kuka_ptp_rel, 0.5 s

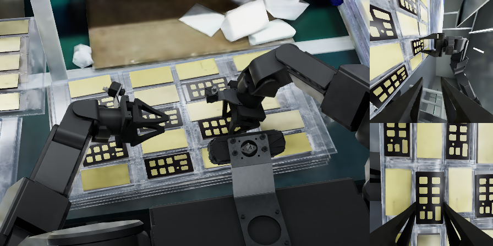R joints -59 21 68 -52 -38 62 41, 517 -89 41, 1 40 -92, 100 5 3, 52. L joints 34 -25 -36 75 114 8 -68, 473 72 128, 1 -97 -26, 1 -26 97, 36. Camera -355 150 1170, 62 -10 -78, -16 -99 0

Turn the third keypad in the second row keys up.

R: PTP_REL {A1 -0.05, A2 0.06, A3 0.42, A4 -0.10, A5 -0.09, A6 -0.21, A7 -0.18}
R: GRIP(42.3)
L: GRIP(36.3)
